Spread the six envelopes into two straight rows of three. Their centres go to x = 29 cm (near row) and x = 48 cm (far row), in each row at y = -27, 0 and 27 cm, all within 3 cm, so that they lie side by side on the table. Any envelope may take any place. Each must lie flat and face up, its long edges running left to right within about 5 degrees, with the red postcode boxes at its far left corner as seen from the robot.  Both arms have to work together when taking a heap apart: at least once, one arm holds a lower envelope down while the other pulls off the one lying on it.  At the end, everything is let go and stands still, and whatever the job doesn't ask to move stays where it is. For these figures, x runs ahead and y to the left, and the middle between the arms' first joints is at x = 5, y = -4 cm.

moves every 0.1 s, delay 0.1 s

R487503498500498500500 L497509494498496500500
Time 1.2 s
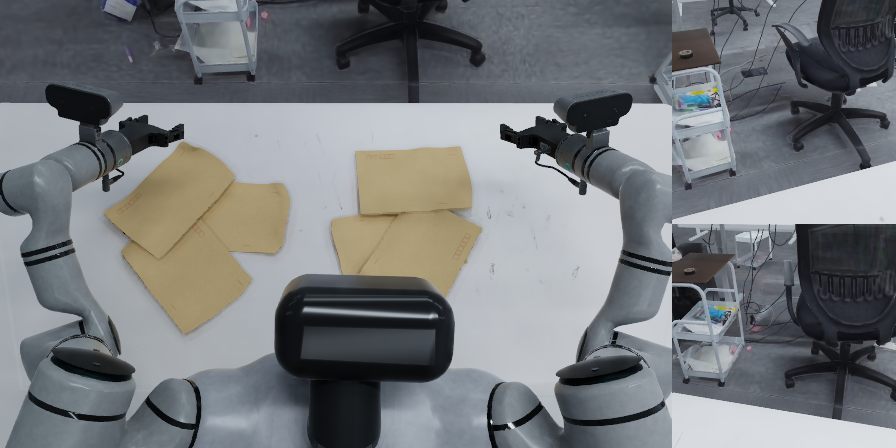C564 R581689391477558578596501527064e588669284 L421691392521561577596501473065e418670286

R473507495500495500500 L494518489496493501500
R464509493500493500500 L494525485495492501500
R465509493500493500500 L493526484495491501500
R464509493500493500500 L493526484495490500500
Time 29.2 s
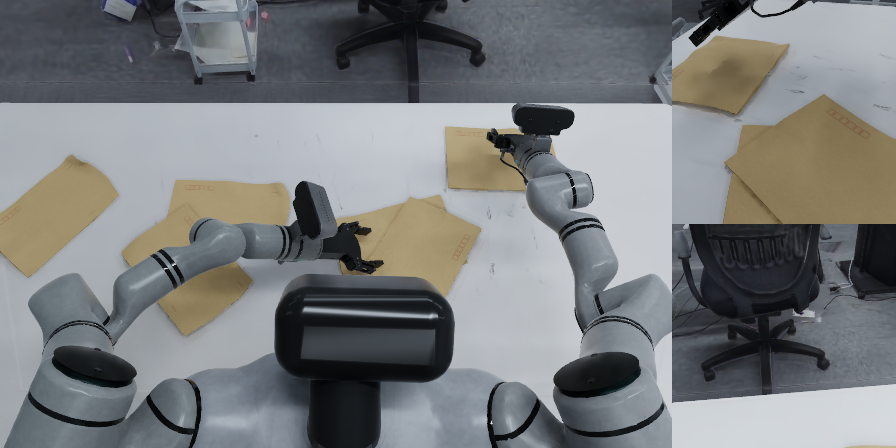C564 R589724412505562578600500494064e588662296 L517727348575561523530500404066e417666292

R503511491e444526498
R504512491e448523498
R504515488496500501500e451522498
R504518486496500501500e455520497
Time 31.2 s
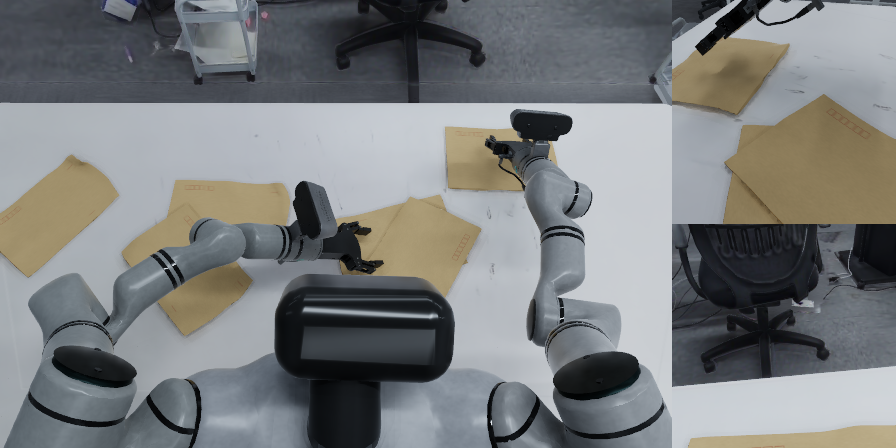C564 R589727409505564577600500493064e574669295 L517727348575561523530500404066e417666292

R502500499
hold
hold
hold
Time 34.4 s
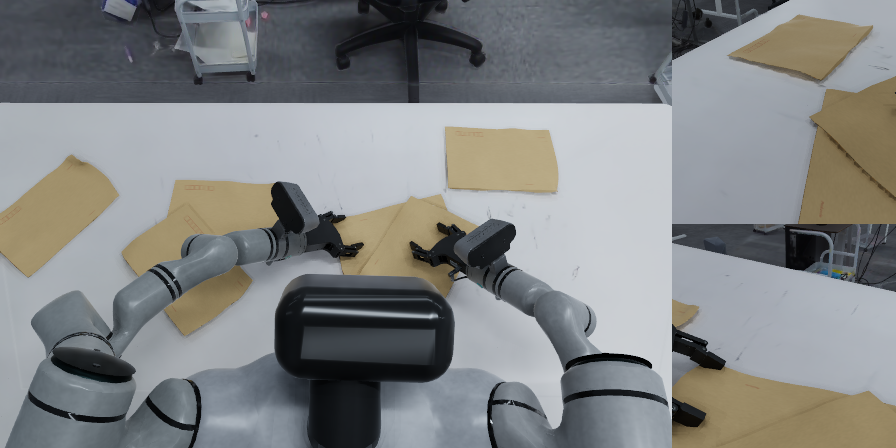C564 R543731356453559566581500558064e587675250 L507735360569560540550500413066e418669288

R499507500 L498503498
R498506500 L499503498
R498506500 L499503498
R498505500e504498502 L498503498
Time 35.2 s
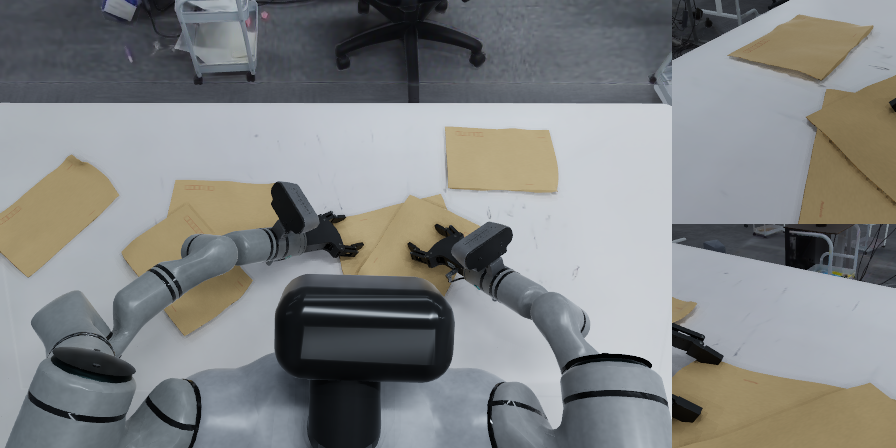C564 R543734357453558566581500558064e587674251 L507735360569560540550500413066e418669288

R501504497 L498503498
R501504497 L499503498
R501504497 L499503498
R501504497 L498503498
R501504497 L498503498
R500504498 L499503498
R500504498 L499503498
R500503498 L498503498
R500503498 L498503498
R500503498 L499503498
R503503496 L499504498
R505503494 L499504498
R509503491 L498504498
R512503490 L498504498
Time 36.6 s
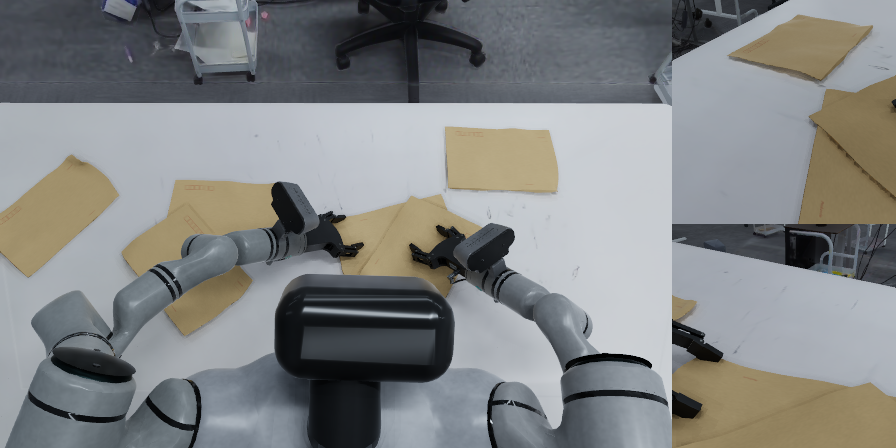C564 R544734355452558566581500559064e589674249 L507735360569560540550500413066e418669288

R517503488498500499500 L498504498
R519504486 L498504498
R520504485498500499500 L498504498
R520503485 L498504498
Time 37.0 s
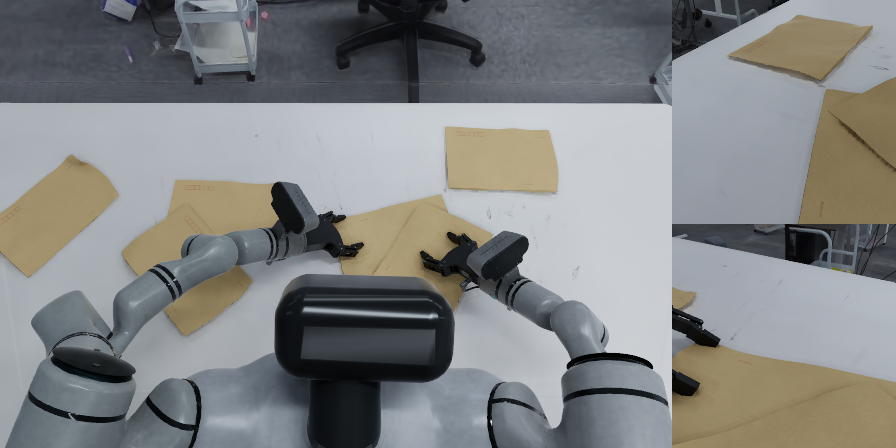C564 R550734352453559566581500559064e591672247 L507735360569560540550500413066e418669288

R520504484497500499500 L498504498
R520504485497500498500 L498504498
R520504485 L498504498
R520504484 L498504498
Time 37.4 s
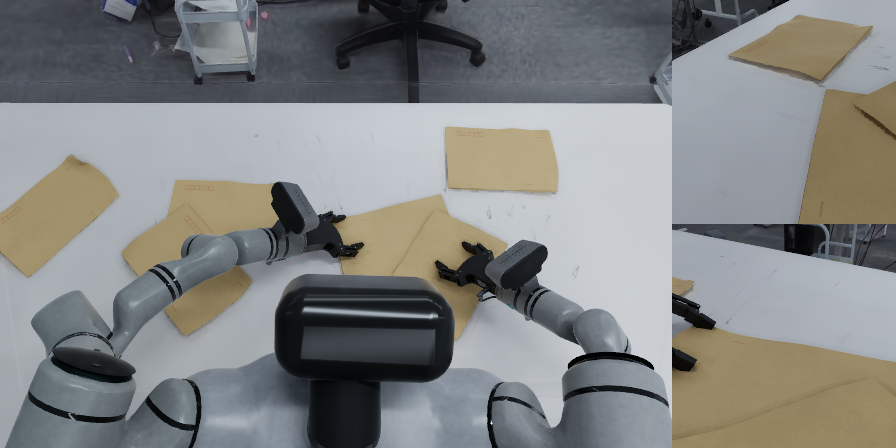C564 R556734347453560564581500559064e593669243 L507735360569560540550500413066e418669288

R521504484 L498504498
R521504485498501499500 L498504498
R521504486 L498504498
R520504486498500498500 L498504498
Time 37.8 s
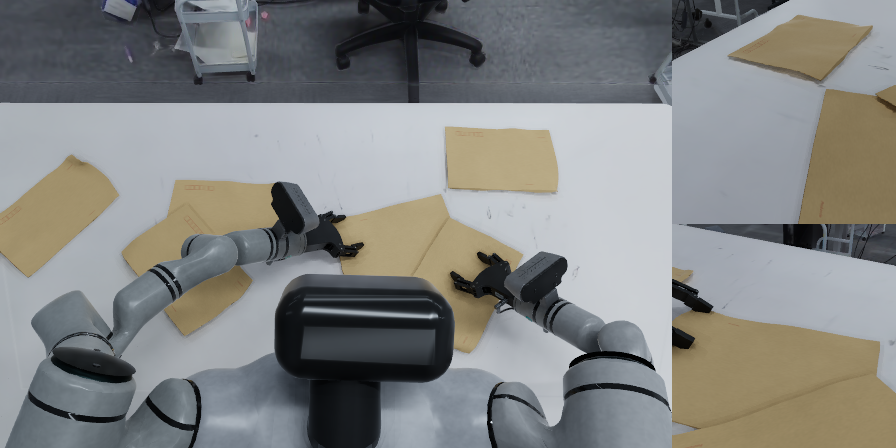C564 R563735341453561564581500559064e595667239 L507735360569560540550500413066e418669288

R521504485 L498504498
R521504485 L498504498
R521504485498500499500 L498504498
R521504486497500498500 L498504498
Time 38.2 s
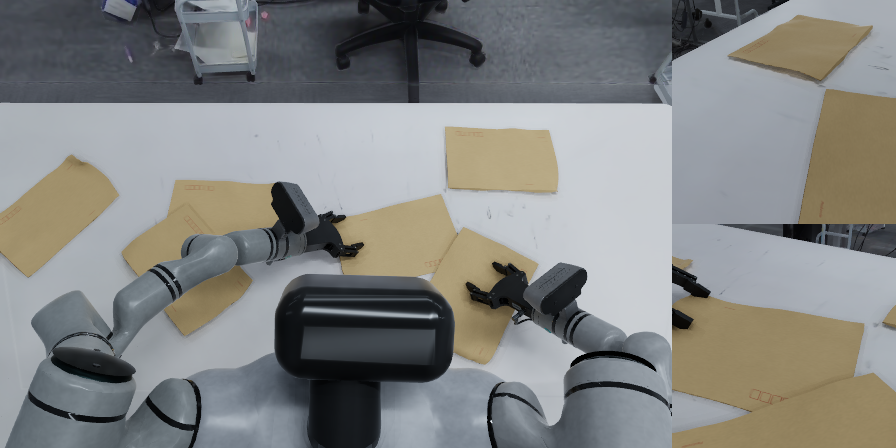C564 R570735336453562563580500560064e596664236 L507735360569560540550500413066e418669288

R521504486498501498500 L498504498
R521505485 L498504498
R522505484498500499500 L498504498
R524505483497500498500 L498504498
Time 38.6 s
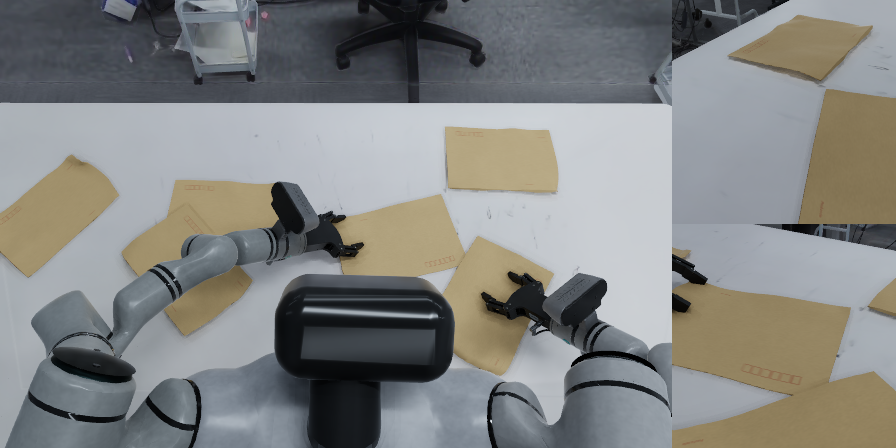C564 R577735331454563562580500560064e597662234 L507735360569560540550500413066e418669288

R524505483497500498500 L498504498
R524504483 L498504498
R524504483 L498504498
R524504483498501498500 L498504498
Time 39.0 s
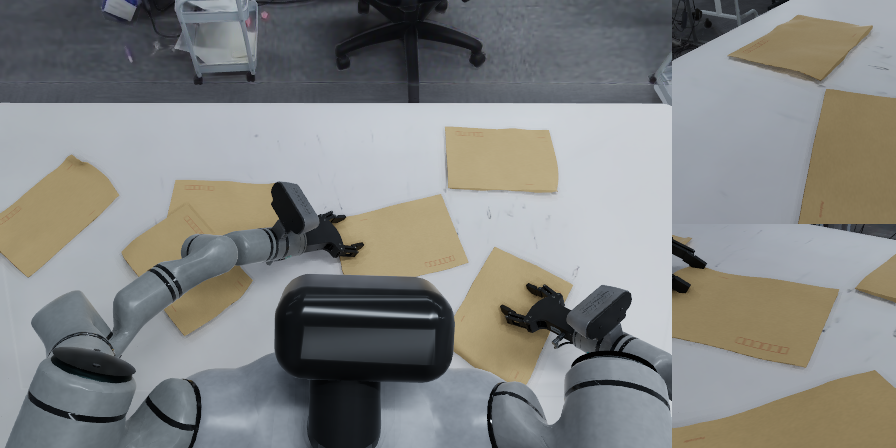C564 R585735325454565561580500561064e599660234 L507735360569560540550500413066e418669288

R524504483498501498500 L498497498
R525504482498501498500 L498490498
R524504482497501498500 L499480499
R524504483497500498500 L501471502
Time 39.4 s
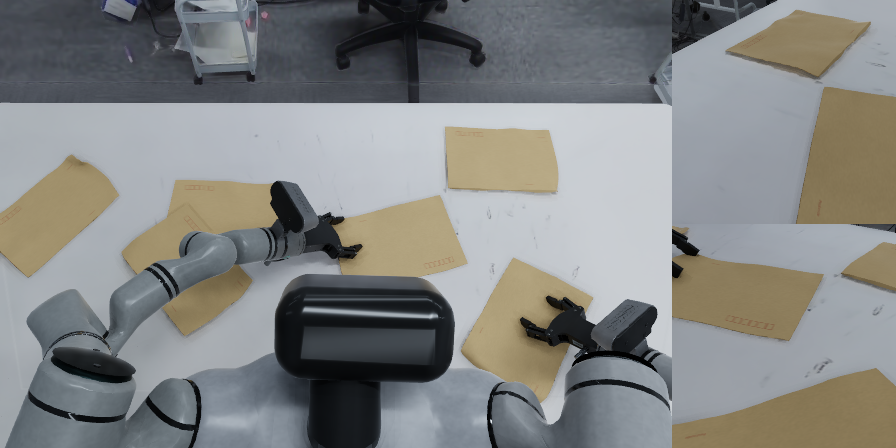C564 R595735318455566560580500560064e601658233 L506733358568562538550498413066e416668288

R524504483 L501479504
R524504484e503499504 L501490504
R523504484498501498500 L501496502
R522505484497500498500 L502495503
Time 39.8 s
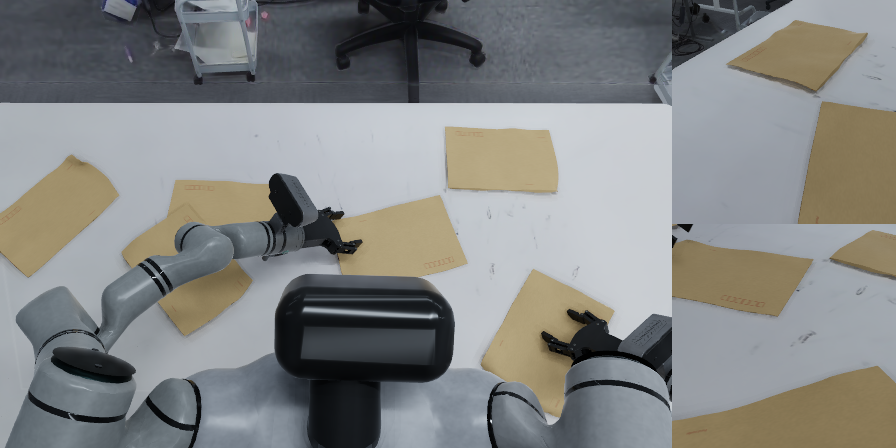C564 R603735312455567559580500561064e604656234 L506729358568562538550499413066e414667288

R523504484497500498500 L502495503
R524504484498501498500 L502495503
R524505483 L502495502
R523504484498500498500 L501497501
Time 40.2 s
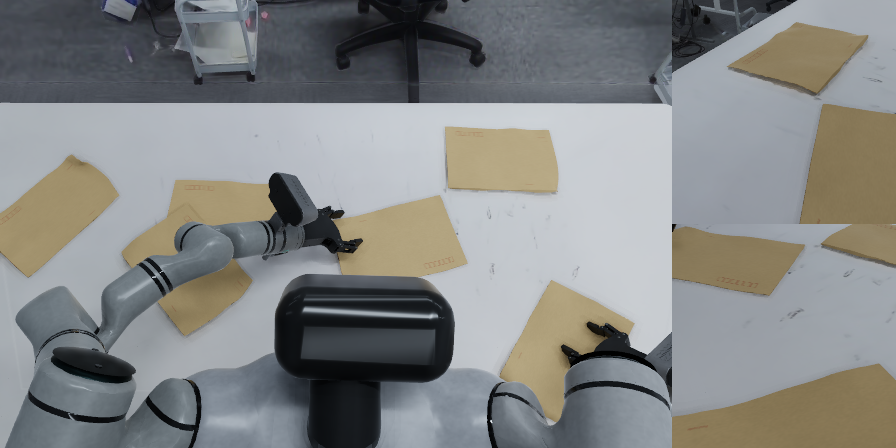C564 R611735306456568558579500561064e607654237 L506728359569562539550500413066e414667288

R523504484497500498500
R523504484497500498500
R523504485497501498500
R521505486497501498500
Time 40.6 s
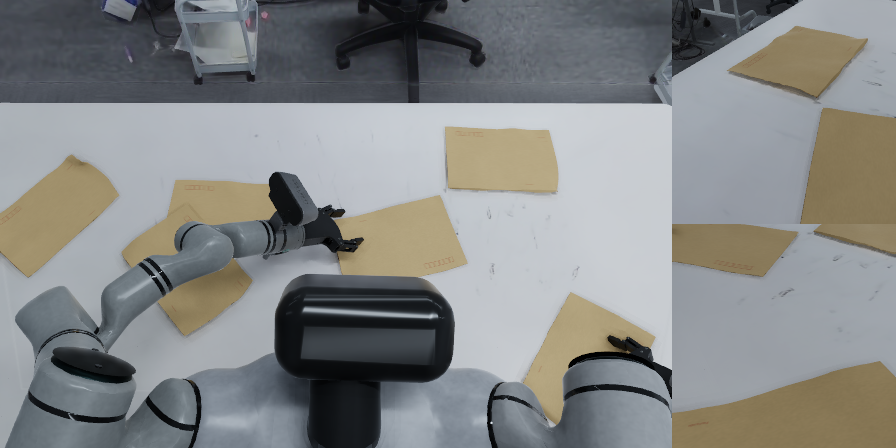C564 R619735300457570556579500561064e610652243 L506728359569561539550500413066e414667288

R515505490
R507504495
R503504498e502500510
R502499498e499499495
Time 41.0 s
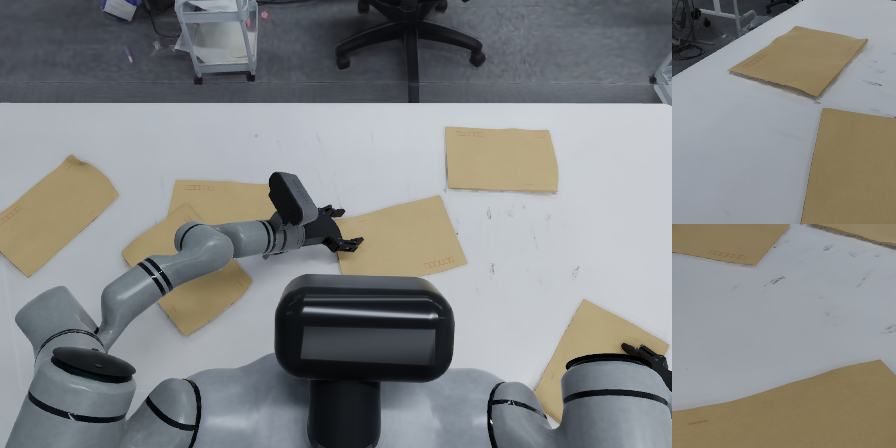C564 R623735298457571556579500561064e613651248 L506728359569561539550500413066e414667288

R501495498e498498487
R501492499
R501491502
R502491504
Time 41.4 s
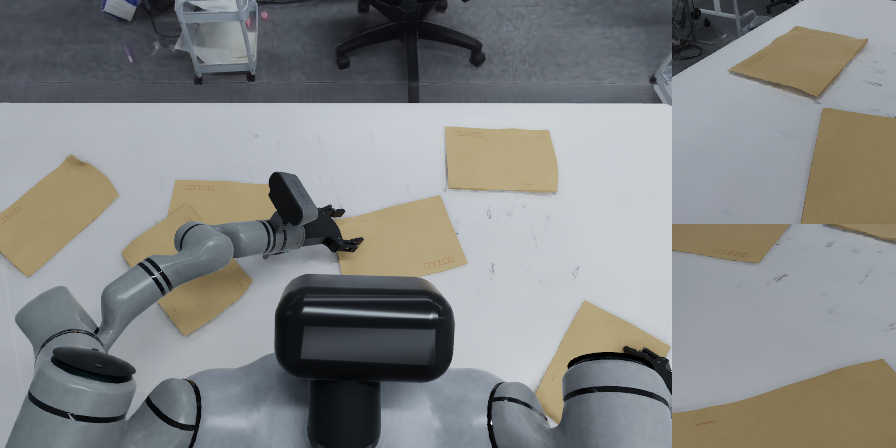C564 R623733296457572554579501561064e612650244 L506728359569561539550500413066e414667288

R502491504
R502491504
R502492504
R502495505
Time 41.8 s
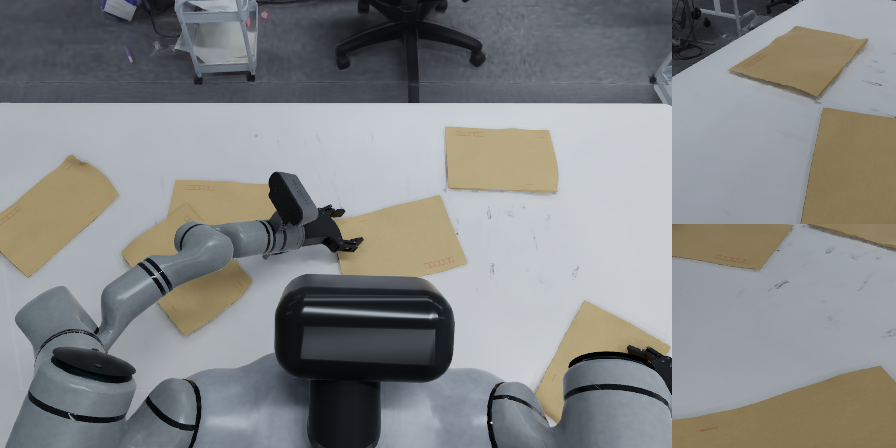C564 R623731296457572554579501561064e612649241 L506728359569561539550500413066e414667288

R501497504
R501498504
R501498505
R501498505
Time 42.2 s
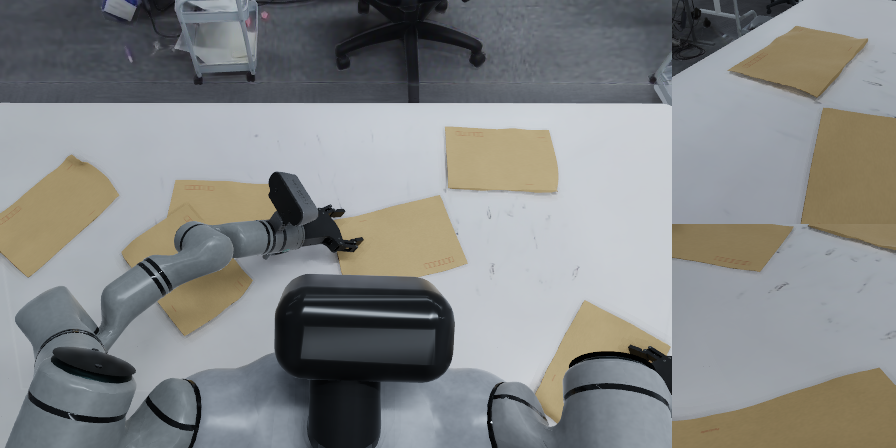C564 R623730296457573554579501561064e612648240 L506728359569561539550500413066e414667288

R501498505
R501499503
R500500502
hold
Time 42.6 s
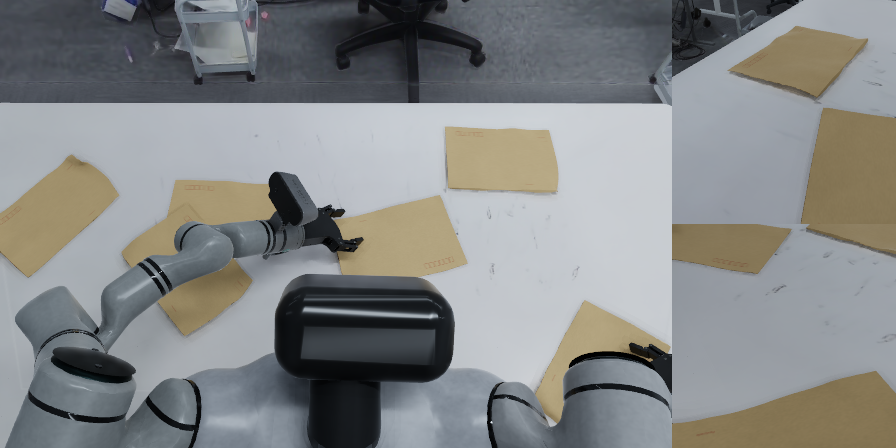C564 R623730297458572555579500561064e612648240 L506728359569561539550500413066e414667288

hold
hold
hold
R488496506501499500500 L488500497500498501500
R476492511501498501500 L475499493500496501500
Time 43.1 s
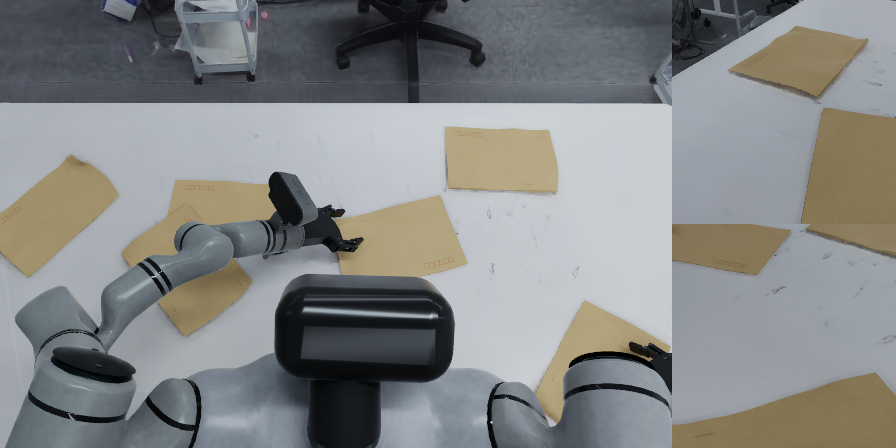C564 R622729297458572555579500561064e611649239 L505727359568561540550500413066e413667287

R468495512501497501500 L466501490500495501500
R467500512 L463502489499494501500
R465502512500497500500 L463501490499494501500
R466502512501497500500 L464501490500494501500
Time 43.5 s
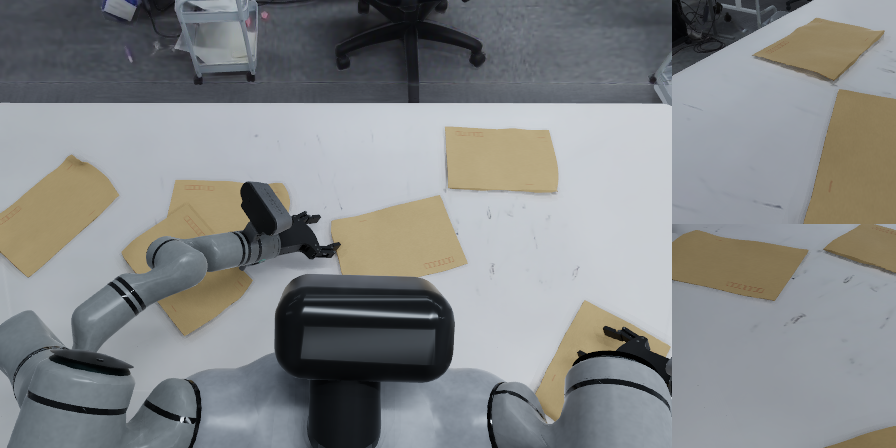C564 R609727304455571555577500563064e606650231 L491727355564562545557500418066e405665278

R466501513501497501500 L464501489500494501500
R466502513 L464501489499494500500
R466501514500497500500 L464500490499494500500
R466501514500497500500 L464500490500494501500e489492473
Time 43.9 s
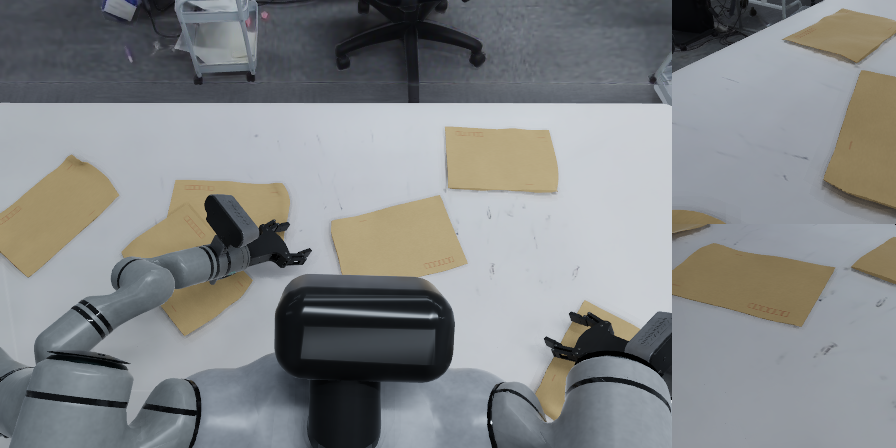C564 R597727310453570554576500565064e603652228 L479727351561563549563500422066e399662269

R466501514501497500500e490512500 L465500489500494501500e490492472
R466502514501497500500e489513501 L465501488499493500500
R465501515501497501500 L465501489499493500500
R465500515501497501500 L465500489499494500500
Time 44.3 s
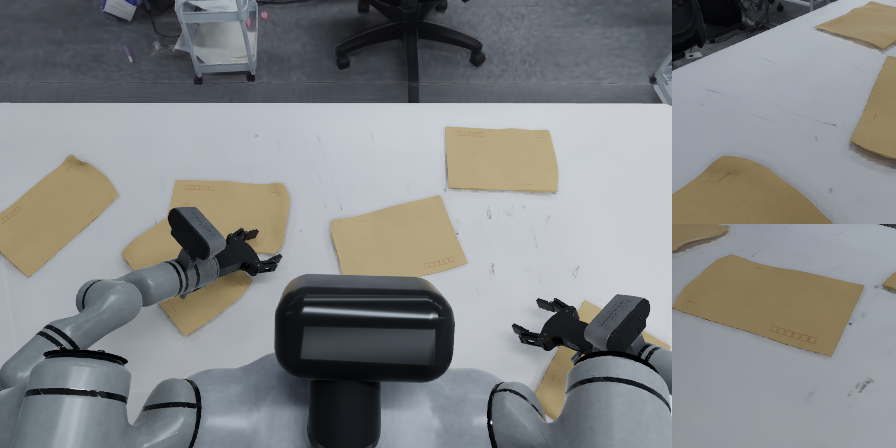C564 R582727317451569553573500568064e599657228 L462727347555563555570500429066e394658258

R465500515501497500500 L465500488499494500500
R465500515501497500500 L464500489499493500500
R465500515501497501500 L465501488499494500500
R466500515501497501500 L465504489499494500500
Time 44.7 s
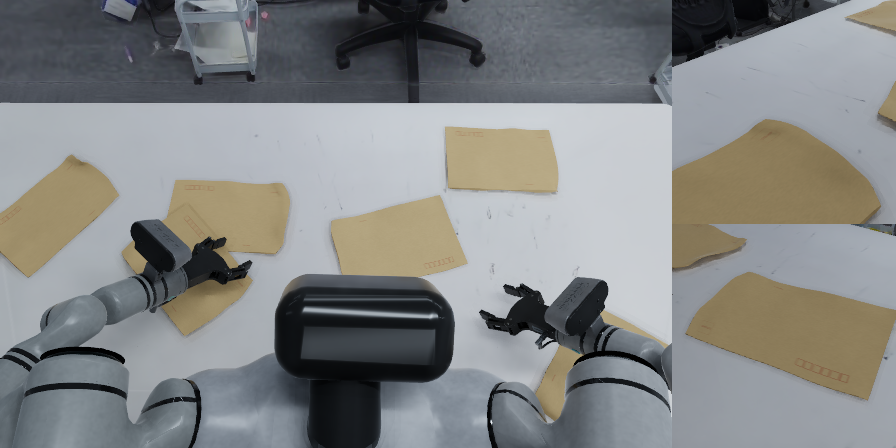C564 R568727323448568552571500570064e597660231 L448727344550563559575501434066e392653249

R465500516501497500500 L466508488498493500500
R465500516501497500500 L467509488498493499500
R465500516501496500500 L482508492499496499500e510507487
R465500515501496500500 L496508496
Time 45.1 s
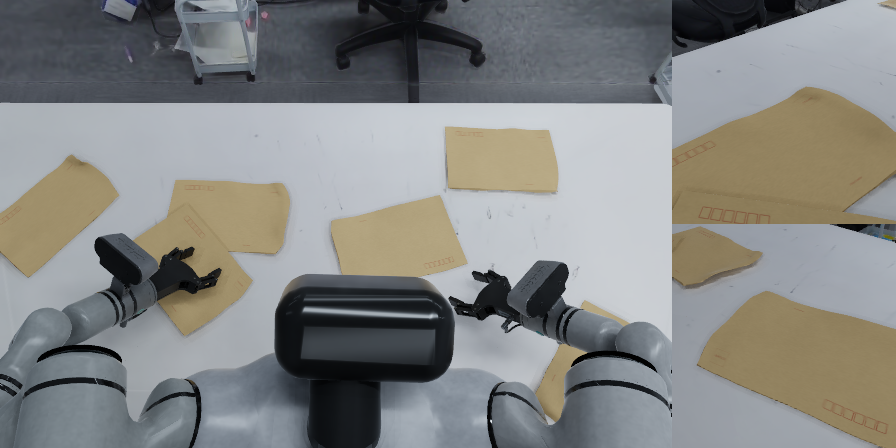C564 R557728329447568550569501572064e596664235 L436729340545564562580501440066e394653243

R465499516502497500500 L504508499
R465499516501497501500 L501508500
R465499516501497501500 L502506501
R464499515501496500500e485515520 L503506501
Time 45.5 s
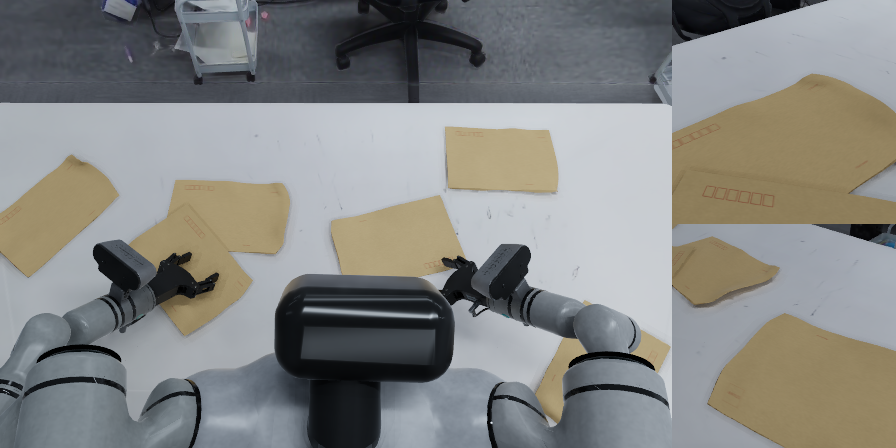C564 R542728336444567549566501575064e592670243 L435733339545565562581500441066e396656241

R464499515501496500500 L503505501
R463499515501497501500 L503504500
R464500514501497501500 L502503500
R464500515501497501500 L502503500
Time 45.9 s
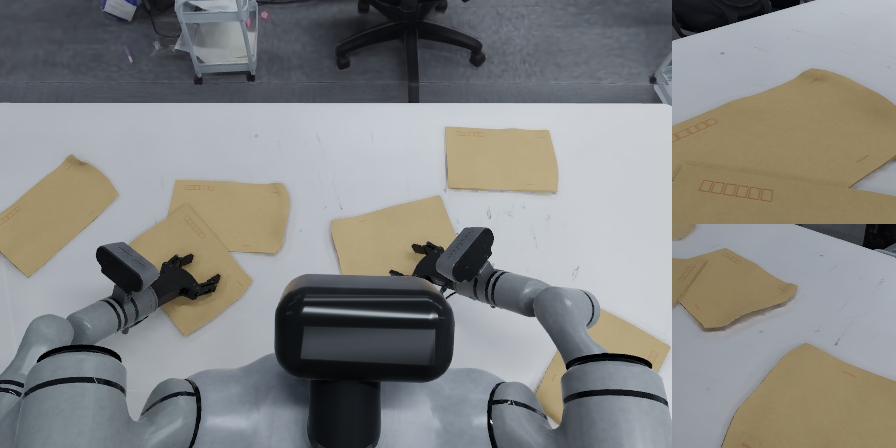C564 R528727342442566548564500577064e586675252 L435735340545564562581500441066e397657242

R464500516501497501500 L502503500
R464499515501497501500e492504526 L502504500
R464499514501497500500e495502527 L502503499
R466500515501496500500 L501503498
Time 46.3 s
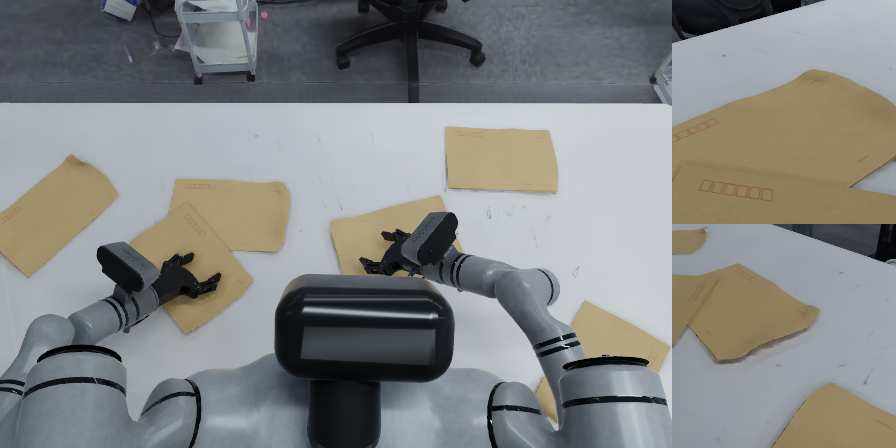C564 R516727348440565547562501579064e582677260 L436735340545564562581500441066e398658242

R465500515501496500500 L501503497
R464499515501497501500 L501503497
R463499514501497501500e491497530 L501503497
R464500514501497500500e494494532 L501503497
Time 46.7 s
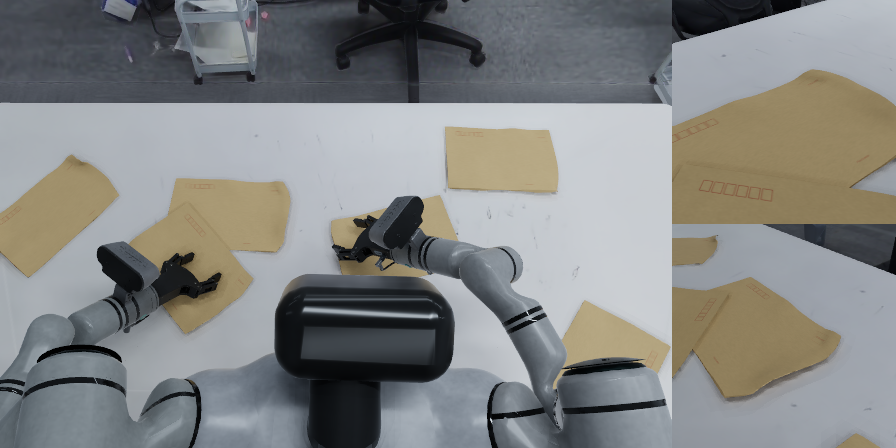C564 R502727355437564545559501581064e577678270 L436735340545564562581500441066e398658242

R467500516502496499500 L501503497
R466500516501497500500 L501503497
R464499514501497501500 L501503497
R464498515501497501500e488488533 L501503497
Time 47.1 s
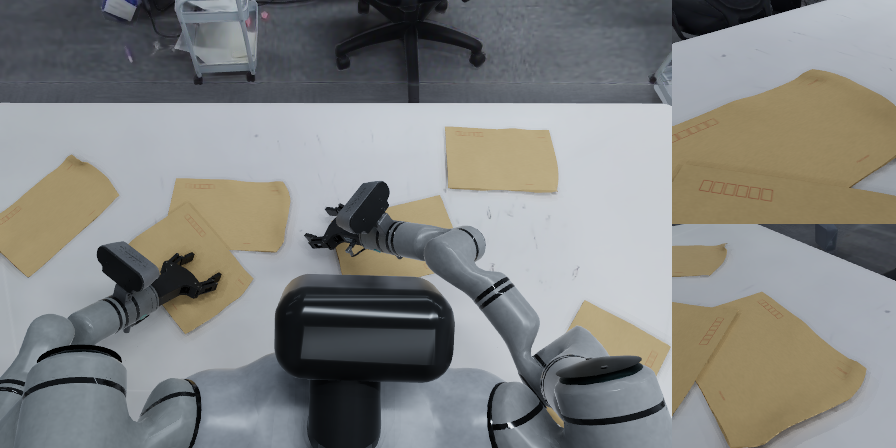C564 R487728362435563543556500583064e571676284 L436735340545564562581500441066e398658242

R464498515501497501500e489484536 L501503497
R467498517502496500500 L501503497
R468502515501497500500 L501503497
R469504512 L501503497
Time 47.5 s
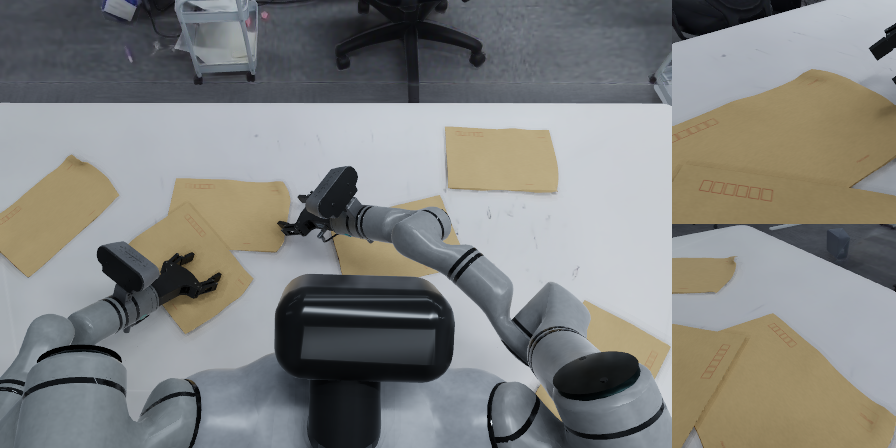C564 R474728369433562541553500585064e565671295 L436735340545564562581500441066e398658242

R473504509500498500500e481484522 L501503497
R478503507500498500500e485483521 L501503497
R487502508 L501503497
R494506504 L501503497
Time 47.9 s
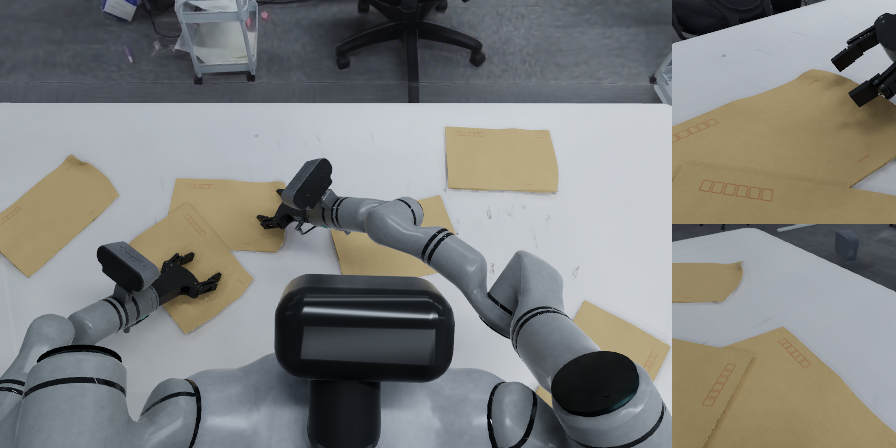C564 R466730372432562540551500586064e558666302 L436735340545564562581500441066e398658242

R497509500 L501503497
R499507500 L501503497
R500506500e501495505 L501503497
R500506500e501495506 L501503497
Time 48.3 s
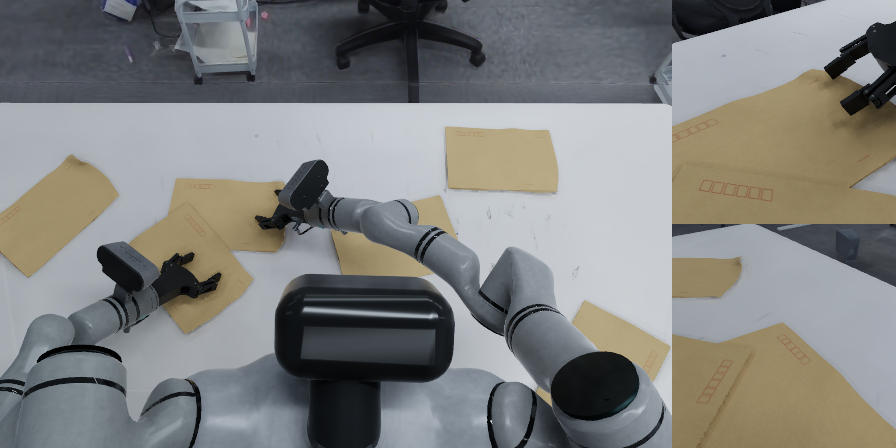C564 R465732372432562540551501586064e555665302 L436735340545564562581500441066e398658242

R502507502 L501503497
R501506501 L501503497
R500506499 L501503497
R500505500 L501503497
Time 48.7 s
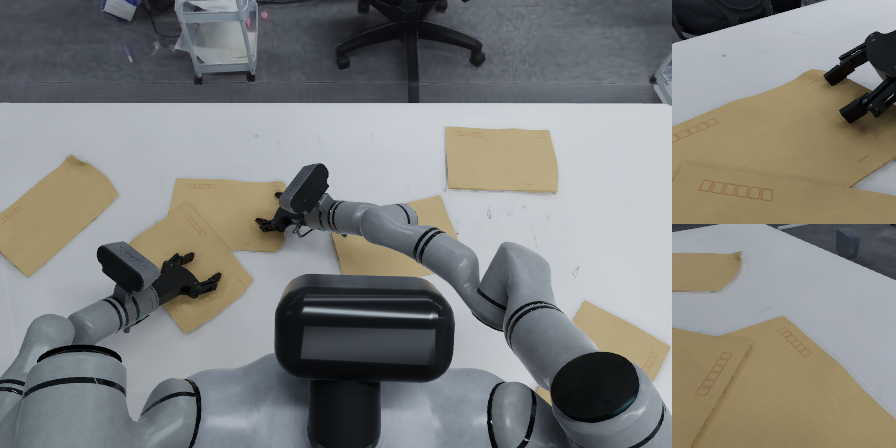C564 R465735372432562540551500586064e555664303 L436735340545564562581500441066e398658242

R500505500 L501503497
R500504499e499497504 L501503497
R501504499e501496504 L501503497
R502504499 L501503497
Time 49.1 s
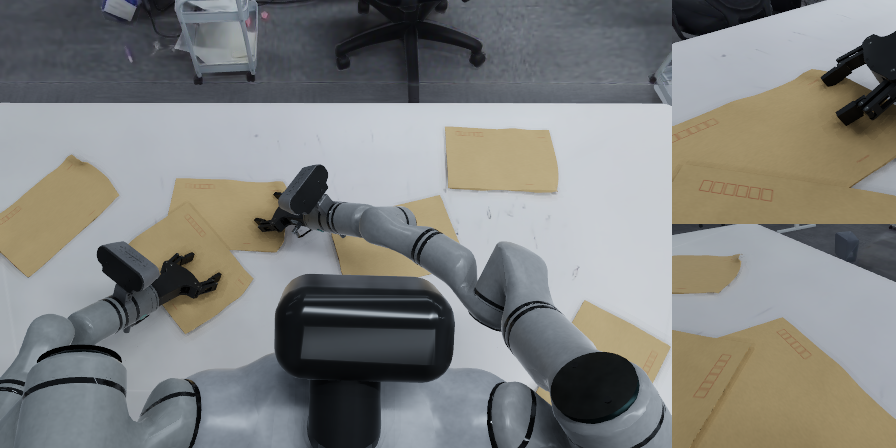C564 R464735372432561540551500586064e554664304 L436735340545564562581500441066e398658242

R503504499 L501503497
R503504499 L501503497
R503504499 L501503497
R503503499 L501503497
R503503499 L501503497
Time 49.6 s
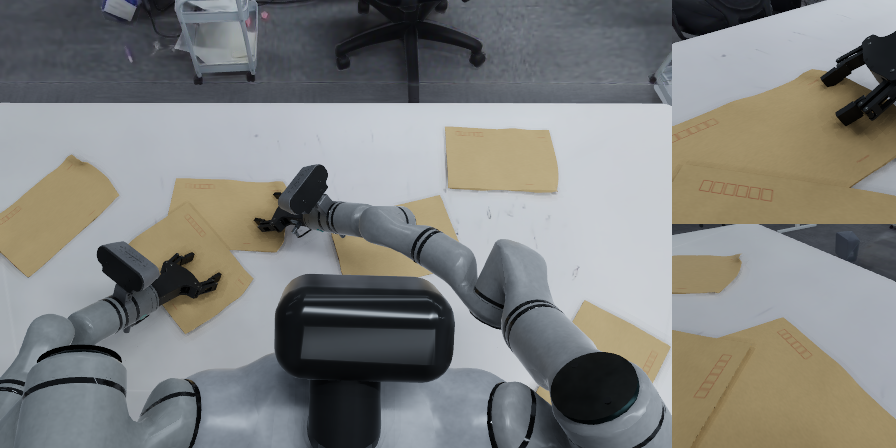C564 R464735372432561540551500586064e554664304 L436735340545564562581500441066e398658242

R502503499 L501503497
R502503499 L501503497
R502503499 L501503497
R502503499 L501503497
R502503499 L501503497
R502503499 L499503496
R502503499 L497503494
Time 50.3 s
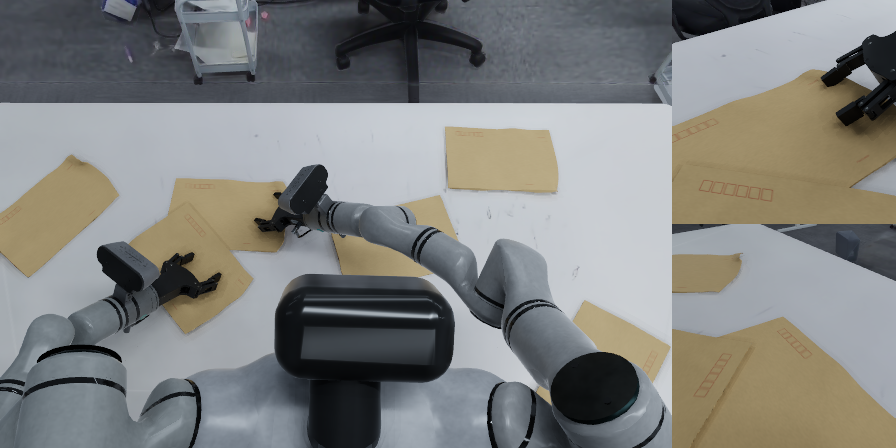C564 R464735372432561540551500586064e554664304 L436735340545564562581501441066e398658242

R502503499 L493503491
R502503499 L489503490
R502503499 L486503488
R502503499 L484503486
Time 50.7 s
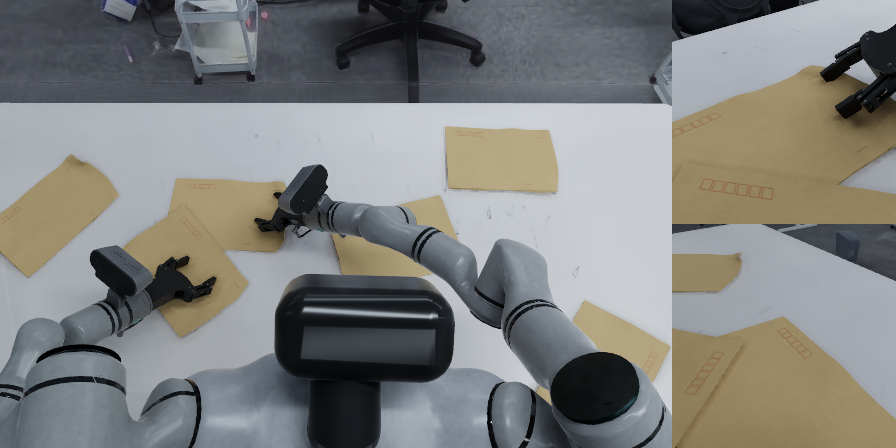C564 R464735372432561540551500586064e554663304 L432735338546564562580501440066e398657240

R502503499 L484503486
R502503499e502496505 L484503486
R502503499e502495505 L483503486
R502503499 L483503486
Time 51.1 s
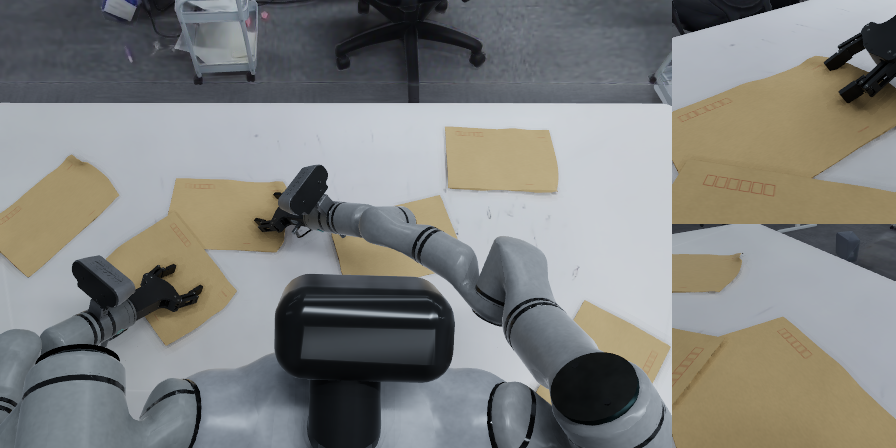C564 R464735372432561540551500586064e554663305 L427735334546564562580500440066e399657237

R502503499 L483503486
R502503499 L483504485
R502503499 L482504486
R502503499 L482505486
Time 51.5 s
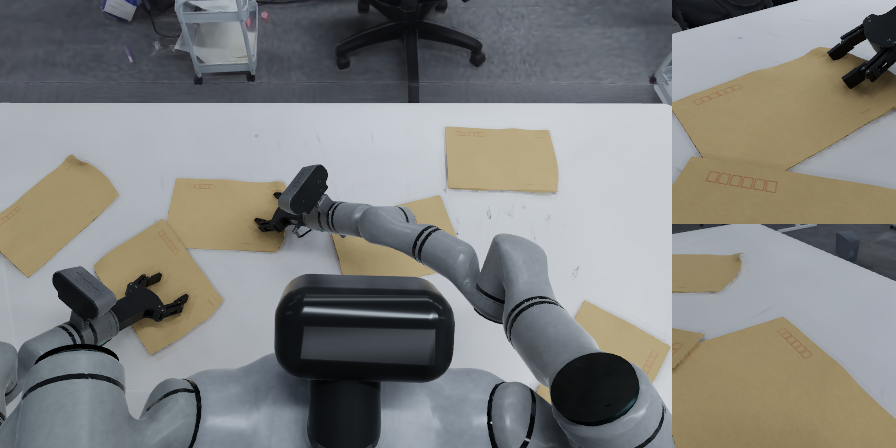C564 R464735372432561540551500586064e554662305 L420735329546563562580500440066e399656236

R502503499 L481505485
R502503499 L480505483
R502503499e502495505 L479505482
R502503499e502495505 L479504483
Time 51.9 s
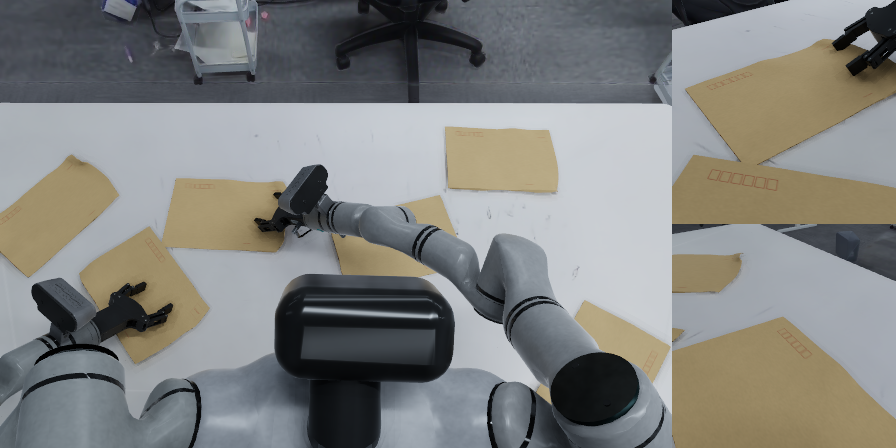C564 R464735372432561540551500586064e555662306 L413735324546563562580500440066e399655235

R502503499 L479504484499501501500
R502503499 L479504484
R502496499 L480504484
R502490499 L480504484
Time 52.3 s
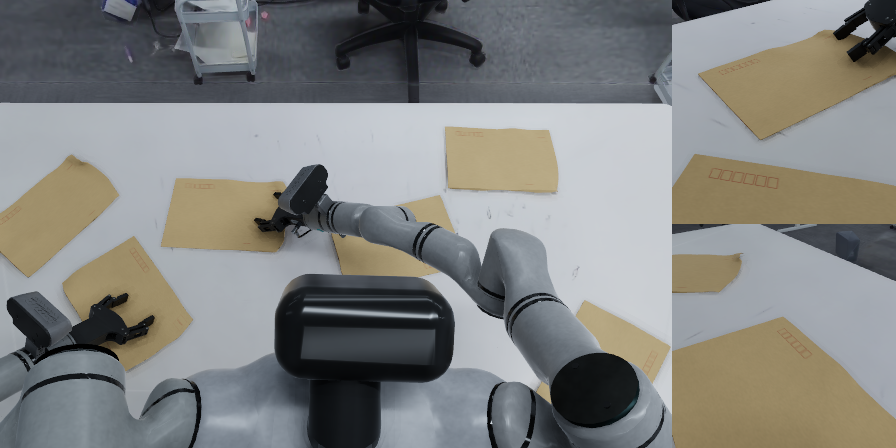C564 R464735372432561540551501586064e555660307 L406735319547563562580500440066e398654236

R501479500 L487504490
R498471503503498501500 L494504496
R497476505504497501500e507473518 L498504498
R498489502e501481513 L498497498
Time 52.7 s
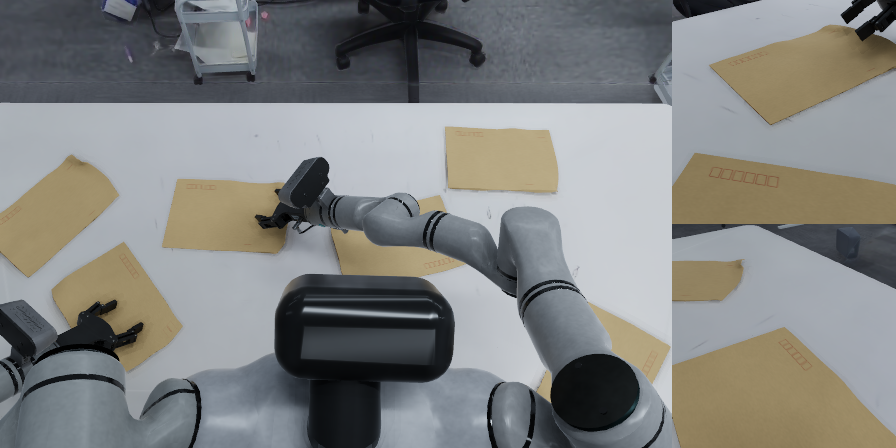C564 R466730372433563539551501586064e560655312 L403735316547563562580500440066e397654236

R496491503 L498491498
R495493500 L499492498
R495495499 L499492500
R495495499 L499491501
